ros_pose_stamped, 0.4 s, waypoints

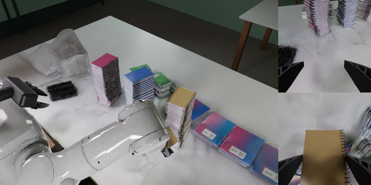R 512 -204 123, 63 19 -76, 21 89 40, 80. L 258 408 154, 75 -33 -58, -40 -92 0, 90. Camera -70 -608 1038, 54 52 -66, 70 -72 -1
right_pose: {position: {x: 0.5124, y: -0.2044, z: 0.1234}, orientation: {x: 0.166, y: 0.922, z: 0.160, w: 0.310}}
right_gripper: {position: 0.0797}
left_pose: {position: {x: 0.2575, y: 0.4082, z: 0.1538}, orientation: {x: 0.870, y: -0.182, z: 0.448, w: 0.093}}
left_gripper: {position: 0.0898}

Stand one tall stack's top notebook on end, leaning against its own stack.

right_pose: {position: {x: 0.5219, y: -0.2041, z: 0.1090}, orientation: {x: 0.044, y: 0.938, z: 0.119, w: 0.322}}
right_gripper: {position: 0.0764}
